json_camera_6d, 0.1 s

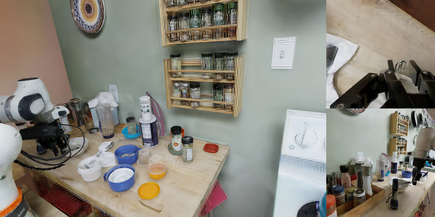R -458 197 864, 9 88 47, -100 7 5, 25. Camera 516, -8 -93 -35
{"arm": {"position": [-0.458, 0.197, 0.864], "rotation": [-0.007, 0.475, -0.880, -0.996, 0.072, 0.047], "gripper": 0.025}}

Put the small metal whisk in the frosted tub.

{"arm": {"position": [-0.456, 0.197, 0.864], "rotation": [0.003, 0.474, -0.881, -0.996, 0.080, 0.039], "gripper": 0.025}}
